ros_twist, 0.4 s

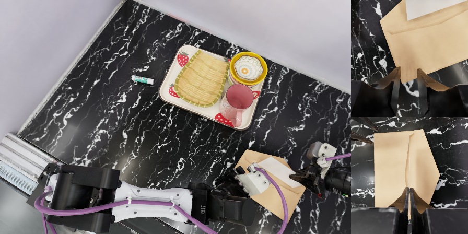R 346 -276 105, 0 75 -66, 98 -12 -14, 1. L 268 -152 49, 73 -37 -57, -46 -89 0, 26. Camera 148 1 766, 28 15 -95, 47 -88 0

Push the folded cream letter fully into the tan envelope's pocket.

right_twist: {linear: {x: 0.010, y: 0.004, z: -0.023}, angular: {x: -0.01, y: -0.01, z: 0.02}}
right_gripper: {position: 0.000}
left_twist: {linear: {x: 0.000, y: 0.000, z: 0.000}, angular: {x: 0.00, y: 0.00, z: 0.00}}
left_gripper: {position: 0.025}
